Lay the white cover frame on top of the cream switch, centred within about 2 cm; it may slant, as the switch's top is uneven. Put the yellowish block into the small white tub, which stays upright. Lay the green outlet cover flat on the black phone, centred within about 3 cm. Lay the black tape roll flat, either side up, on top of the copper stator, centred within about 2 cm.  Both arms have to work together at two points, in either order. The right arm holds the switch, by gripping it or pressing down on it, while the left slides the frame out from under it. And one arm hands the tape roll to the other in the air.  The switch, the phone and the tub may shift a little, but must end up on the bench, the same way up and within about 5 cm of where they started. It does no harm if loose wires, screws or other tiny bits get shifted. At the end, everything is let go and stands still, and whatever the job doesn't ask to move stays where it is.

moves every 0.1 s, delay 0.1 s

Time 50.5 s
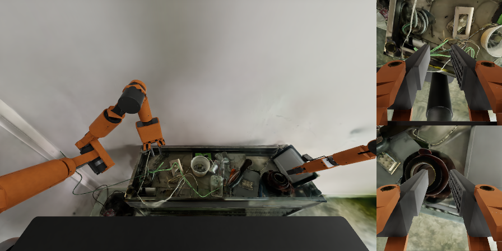C544 R630655322493596525597501525028e655628248 L462632334500600500594500534027e406599320 E500543

R503479502497499498500
R501490501
R500497501
hold
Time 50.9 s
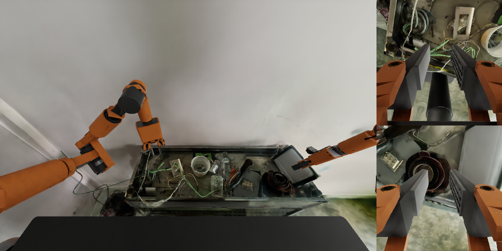C544 R631647323495598521597499526028e656624260 L462632334500600500594500534027e407599320 E500543

hold
hold
hold
hold
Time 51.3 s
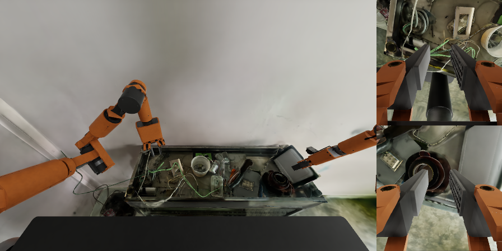C544 R631647322495598521597499526028e656624260 L462632334500600500594500534027e407599320 E500543

hold
hold
hold
hold
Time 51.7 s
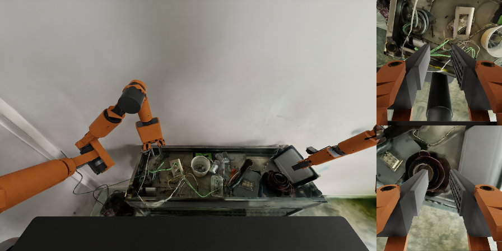C544 R631647322495598521597499526028e656624260 L462632334500600500594500534027e407599320 E500543

hold
hold
hold
hold
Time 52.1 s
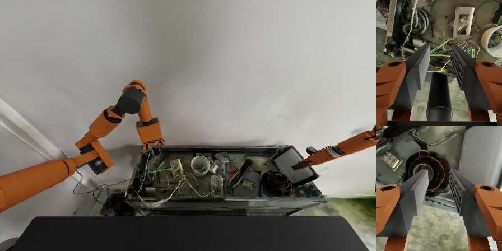C544 R631647322495598521597499526028e656624260 L462632334500600500594500534027e407599320 E500543

done
